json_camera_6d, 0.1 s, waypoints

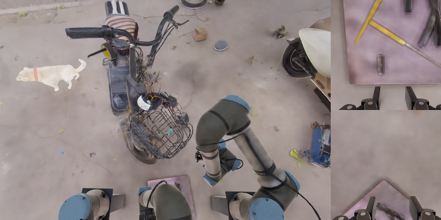R 254 379 1193, -15 61 78, 80 54 -27, 48. L 10 693 1081, 0 43 90, 99 -11 6, 37. Camera 1467, 0 -43 -90
{"right": {"position": [0.254, 0.379, 1.193], "rotation": [0.584, -0.579, 0.569, 0.797, 0.542, -0.266], "gripper": 0.048}, "left": {"position": [0.010, 0.693, 1.081], "rotation": [-0.123, -0.894, 0.431, 0.992, -0.110, 0.056], "gripper": 0.037}}

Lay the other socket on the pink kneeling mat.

{"right": {"position": [0.254, 0.379, 1.193], "rotation": [0.586, -0.581, 0.565, 0.796, 0.545, -0.265], "gripper": 0.048}, "left": {"position": [0.043, 0.651, 0.981], "rotation": [-0.123, -0.893, 0.432, 0.992, -0.112, 0.052], "gripper": 0.037}}
